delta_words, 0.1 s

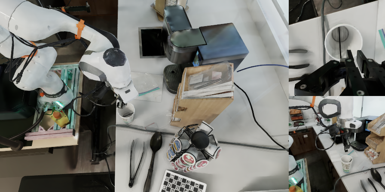R -87 805 374, 2 100 1, 22 -1 98, 14. Camera 1002, 0 89 45, 100 0 0

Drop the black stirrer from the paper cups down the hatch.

R right 3 up 7 near 14 ccw 1 tipleft 1 close 1
